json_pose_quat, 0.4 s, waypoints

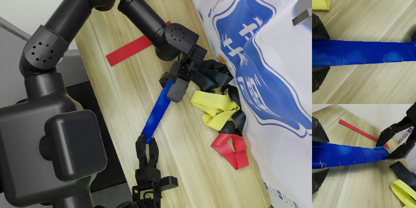R 211 -67 56, 19 86 -47, 51 -49 -70, 48. L 350 96 61, -24 -18 -96, -72 69 5, 48. Camera 273 5 1314, 0 4 -100, 96 -26 -1
{"right": {"position": [0.211, -0.067, 0.056], "rotation": [0.469, -0.837, -0.183, -0.217], "gripper": 0.048}, "left": {"position": [0.350, 0.096, 0.061], "rotation": [0.145, 0.393, -0.907, 0.035], "gripper": 0.048}}

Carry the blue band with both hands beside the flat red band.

{"right": {"position": [0.222, 0.089, 0.060], "rotation": [0.432, -0.883, -0.157, -0.096], "gripper": 0.003}, "left": {"position": [0.394, 0.209, 0.060], "rotation": [0.104, 0.280, -0.954, 0.001], "gripper": 0.004}}
